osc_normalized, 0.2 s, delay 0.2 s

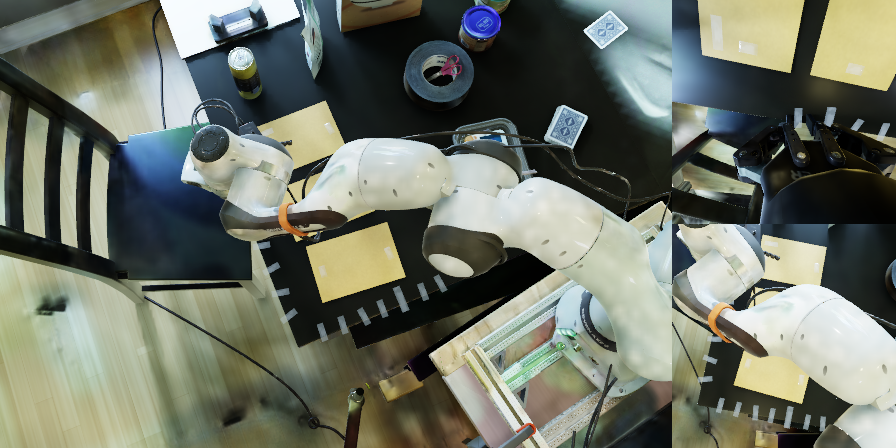R 614 458 13, -1 -1 -100, -100 -3 1, 31. Camera 152 485 1383, 22 -12 -97, -54 -84 -1

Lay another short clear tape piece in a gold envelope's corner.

[0.000, 0.000, 0.000, 0.000, 0.000, 0.000, 0.34]
